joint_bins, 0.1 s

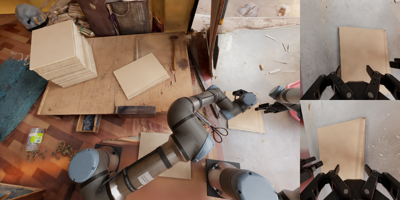R joints -125 -148 -92 -43 108 -36, 457 -692 44, 0 37 -93, -3 -93 -37, 88. L joints -143 -174 -38 -40 90 -50, 461 -517 41, 19 -25 -95, -7 -97 24, 88. Camera 77 11 1005, 37 12 -92, 12 -99 -8

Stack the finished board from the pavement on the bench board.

128 127 128 128 128 128 255 128 127 129 128 128 128 255
